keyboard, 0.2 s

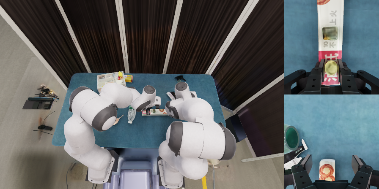R 320 1048 466, 29 96 1, 2 1 -100, 64. L 44 1121 472, 0 100 0, 0 0 -100, 19. Camera 1187, 0 87 48, 100 0 0

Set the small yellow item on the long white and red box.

L> z12
